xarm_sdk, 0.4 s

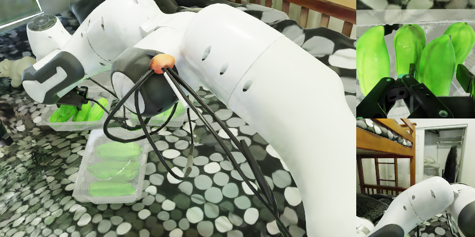R 507 692 71, 23 21 -95, -6 98 20, 60. Camera -250 176 724, 72 16 -67, 13 -99 -10
arm.set_servo_cartesian([506.7, 692.1, 70.9, 167.9, 13.8, -179.2])
arm.set_gripper_position(578)

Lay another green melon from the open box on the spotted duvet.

arm.set_servo_cartesian([508.1, 694.7, 69.7, 167.7, 14.8, -179.5])
arm.set_gripper_position(80)
